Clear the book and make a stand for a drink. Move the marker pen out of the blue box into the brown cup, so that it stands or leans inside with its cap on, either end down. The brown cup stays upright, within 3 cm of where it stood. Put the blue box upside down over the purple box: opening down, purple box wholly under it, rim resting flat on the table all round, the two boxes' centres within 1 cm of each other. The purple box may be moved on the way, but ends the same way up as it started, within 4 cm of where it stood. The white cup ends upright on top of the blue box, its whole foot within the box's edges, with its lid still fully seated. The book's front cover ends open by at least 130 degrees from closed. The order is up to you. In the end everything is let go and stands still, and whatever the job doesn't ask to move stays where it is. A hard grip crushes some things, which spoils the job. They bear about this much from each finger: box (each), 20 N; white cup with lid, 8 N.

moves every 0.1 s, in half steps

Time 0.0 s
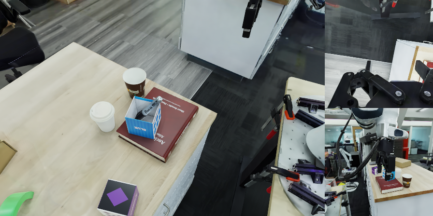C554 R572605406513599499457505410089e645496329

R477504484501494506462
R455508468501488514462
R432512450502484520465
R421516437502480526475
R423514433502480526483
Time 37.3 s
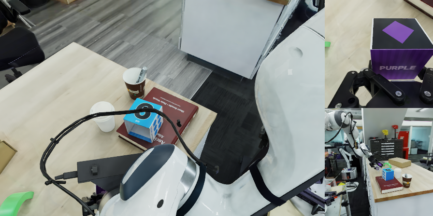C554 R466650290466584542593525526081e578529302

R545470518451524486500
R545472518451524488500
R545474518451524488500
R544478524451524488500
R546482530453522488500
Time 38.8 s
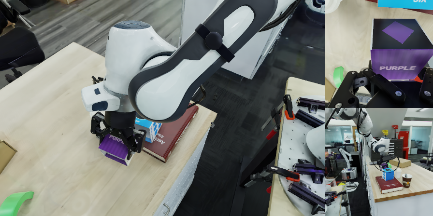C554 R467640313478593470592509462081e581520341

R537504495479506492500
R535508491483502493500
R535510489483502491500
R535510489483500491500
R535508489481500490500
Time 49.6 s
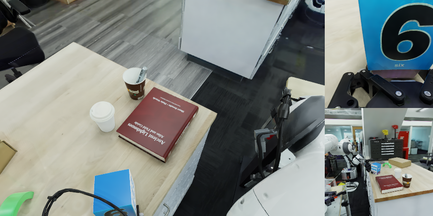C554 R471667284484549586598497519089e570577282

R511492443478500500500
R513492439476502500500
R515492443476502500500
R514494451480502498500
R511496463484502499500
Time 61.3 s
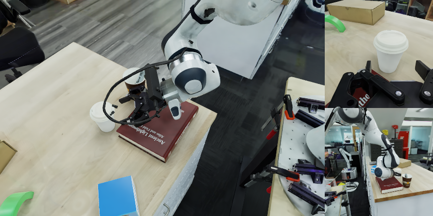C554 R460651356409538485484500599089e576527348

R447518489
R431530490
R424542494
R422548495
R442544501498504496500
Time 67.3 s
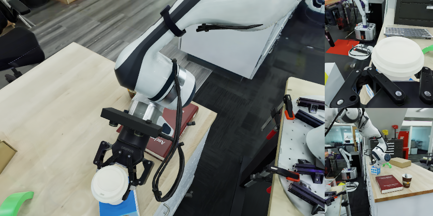C554 R469633283463537415408500540071e577524339

hold
hold
R502500500500500500516
R502500500502500500516
R502500500502500500513
hold
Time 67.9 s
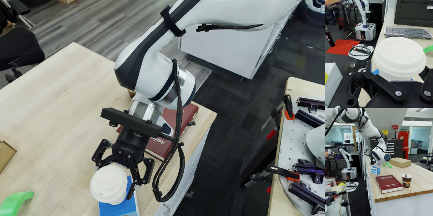C554 R469633283463537415408500540087e577524339

R510500523
R520498544
R529496565
R536490577
R541488586
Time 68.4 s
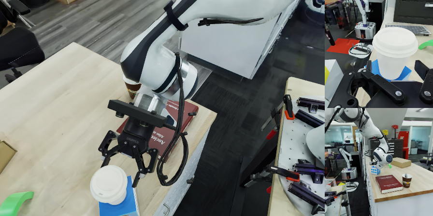C554 R472634292463537415408500540087e578523343

R545486588
R538486567
R538490567502502500460
R538496571502502500460
R539500580502502498460
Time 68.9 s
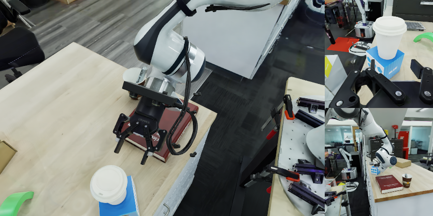C554 R478635307462538415409501541070e582521347

R531496565502502498460
R528498569502502500460
R526500570504502500460
R529504581504502498460
R523500564504502498463
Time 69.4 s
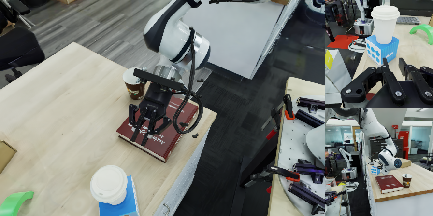C554 R483637321461539416409501542024e583520352

R522500566504504500472
R524502570504504500481
R527506579504502498490
R523502564
R520504568504502500500
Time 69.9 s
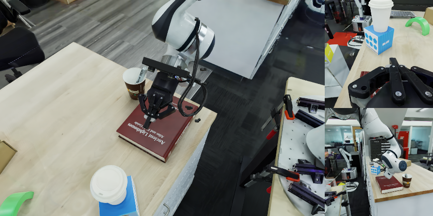C554 R488639334460541418410501544000e585521356

R520506572504504500500
R521510582
R517508566
R514510569502502498500
R512514575504502498500
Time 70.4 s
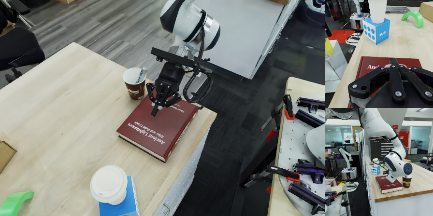C554 R492641346459543420411501546000e587521359

R513516585
R506512569
R506514573502502500500
R507516579502502500500
R511518587504502498500
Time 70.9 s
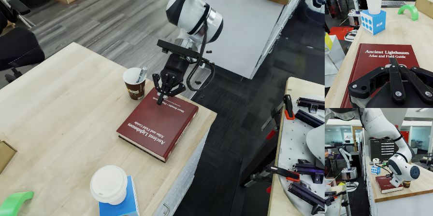C554 R497644361458545422412501548000e588523364

R504514571
R506516575502502500500
R507516579502502500500
R511520589504502500500
R506516573
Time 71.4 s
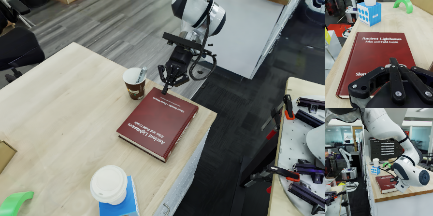C554 R501646375456547423414501550000e588526369

R506516577504502500500
R505518581
R509522589504500498500
R504518573
R493534560
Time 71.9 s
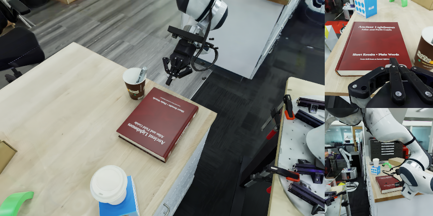C554 R505649389455549425414500552000e589530374

R480544544502500498500
R475552536
R473550532
R478540528
R476532524
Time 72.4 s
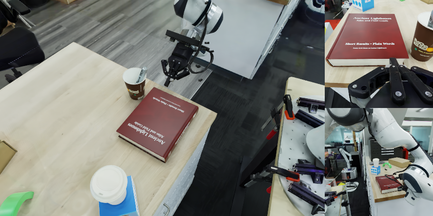C554 R503657393455549425415501552000e586537378

R476526518
R477522514
R477520510
R477520508
R475522506
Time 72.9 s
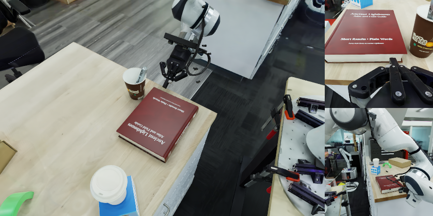C554 R502660394455549425414501552000e585540379

R475522506
R477516506
R479512506
R481508506
R481504508
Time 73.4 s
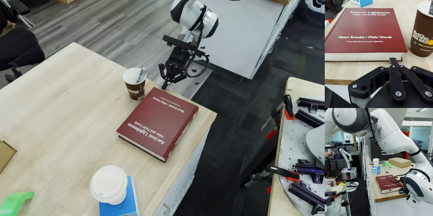C554 R501662394456549425414501551000e584542380

R483504509
R485504507
R490506503
R494506501
R496504502
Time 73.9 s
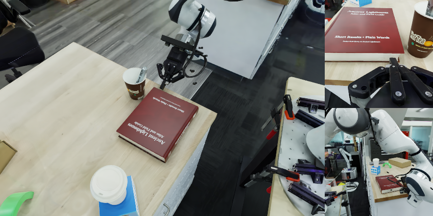C554 R499662394456549425414500551000e583543380

R498502504
R500500504
hold
hold
hold
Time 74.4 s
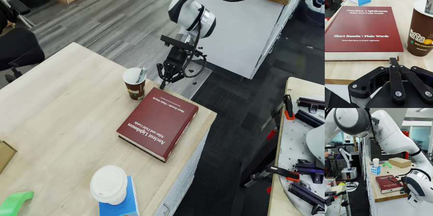C554 R499663395456550425414501551000e583544380

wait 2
R495500488
R490502479
R489504469
R487506463
R493504469
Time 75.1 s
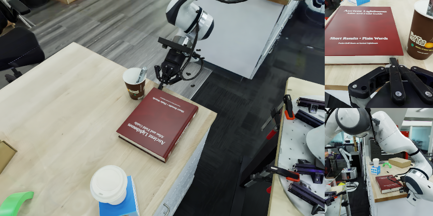C554 R496664393456551426414500552000e582544378

R498500476
R500496476
R500496476
R498488474
R496480472
R497470470
R495462469
R495452469
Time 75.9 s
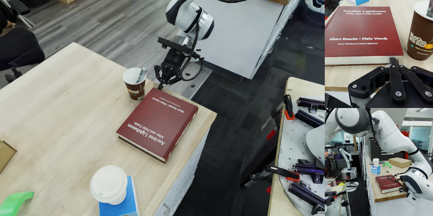C554 R496663392455551427415500552000e582543378

R496442472
R498450472
R500460474
R507470485
R513478493
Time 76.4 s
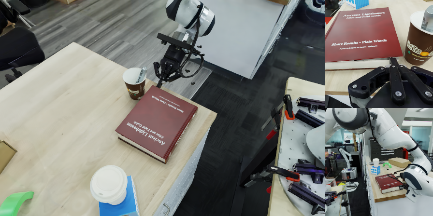C554 R495659392455551427415500553000e583539376

R516480497
R518486502
R520490506
R521494508
R522500506
R520506504
R518510502
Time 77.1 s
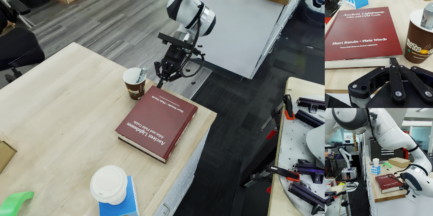C554 R496659393454551427415500553000e583539377

R516510501
R514506503
R514502503
R512498505
R512496505
R512496505
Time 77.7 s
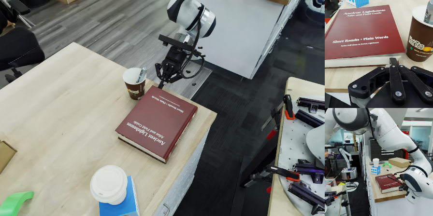C554 R497660392455551427416501553000e583540377

R510496505
R508498503
hold
hold
hold
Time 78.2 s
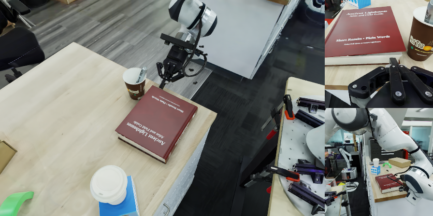C554 R498660393455550426415501552000e584541378

hold
hold
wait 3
R497502494
R491502487
R484504481
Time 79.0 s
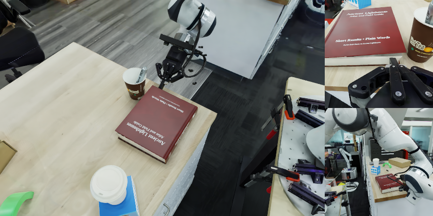C554 R498660392456549425414500551000e584541378

R480506476500498500500
R484506481
R487506489
R489496489
R485486485
R490464479
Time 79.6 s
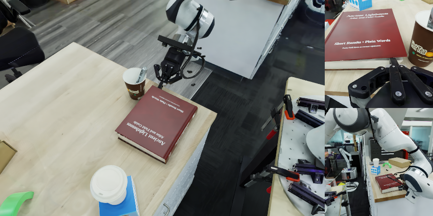C554 R496660390456549424414500550000e583541378

R492446471
R507424462
R524408458
R544386450501504494500
R559372445501504494500
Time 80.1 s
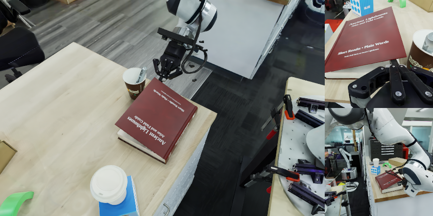C554 R496649387456549425413498549000e586533374

R578366432499504494500
R595364424499504494500
R580400436499504494500
R582422437499506492500
R584438437499506492500
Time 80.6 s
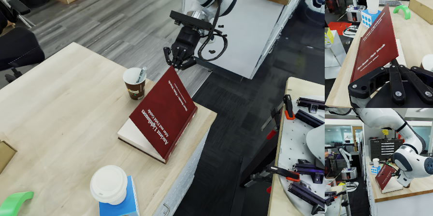C554 R507630379456549424413498549000e597516365

R590446435499506494500
R573458448501504494500
R577462446500504496500
R583468445
R593470440
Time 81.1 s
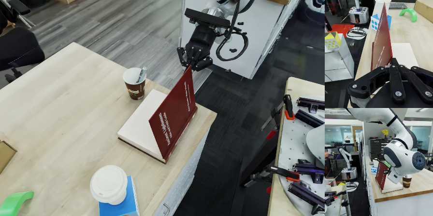C554 R519625370457549424413500549000e605508357

R576476450
R580484451
R585492449
R593500446
R576500456504504500500
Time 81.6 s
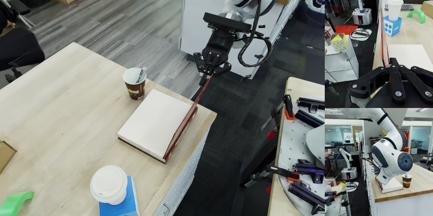C554 R532624362458548423413501549000e613503352

R576512458506506501500
R576522458506506499500
R584532455506504499500
R567526464506504499500
R565536467506504501500
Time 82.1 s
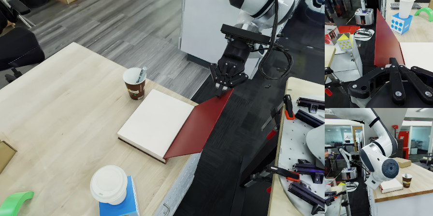C554 R543628355458547423413502549000e617501349

R563544469508506501500
R563550469508506501500
R559554471506506501500
R553554472506506501500
R533540485504508500500
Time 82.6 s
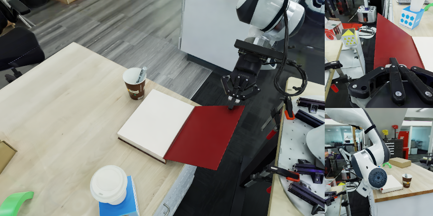C554 R554636349459548423412501547000e618501349

R517526493504508500500
R520498526504508500500
R528476553506508501500
R538444573506508501540
R543412580504508500540
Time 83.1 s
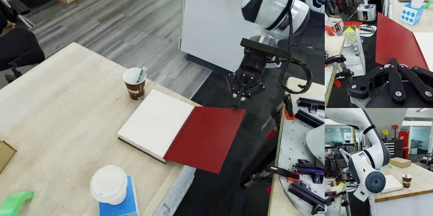C554 R559636355458549424412500548008e619501350

R536400567502508500540
R528402549500506498540
R514430523500506498540
R505458506500504496540
R502478496500504496540
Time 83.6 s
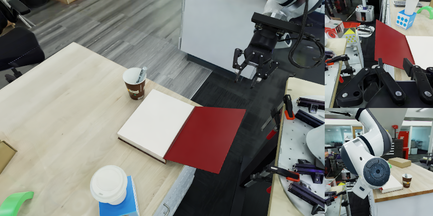C554 R563623363457550425413498549051e628498345

R502490494498504496540
R503492492498504496533
R503492492498504496525
R503492492498504498516
R502492494500502498508
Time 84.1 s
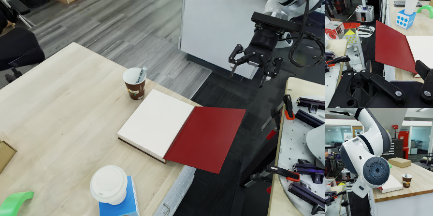C554 R563623363457550425413500550089e629498344

R500494496
R500496498
hold
hold
hold
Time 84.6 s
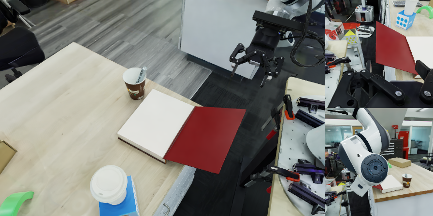C554 R564622362456550425414500551089e630497342

R500504502
R500504502
R500504502
R500504502
R500504502
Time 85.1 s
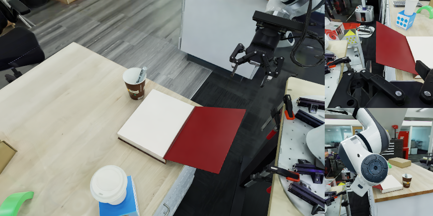C554 R564622362456550425414500550089e630497342

R500504502
R500504502
R500504502
R500504502
R500504502
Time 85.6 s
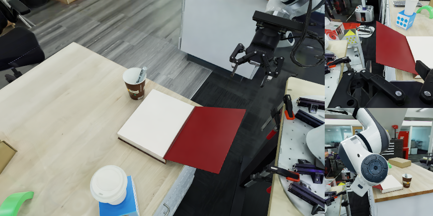C554 R564622362456550425414500551089e630497342

R500504502
hold
hold
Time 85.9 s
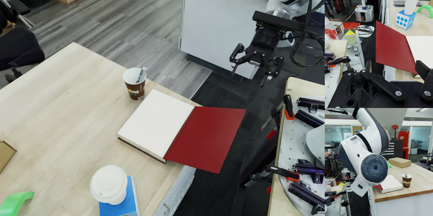C554 R564622362456550425414500551089e630497342

done
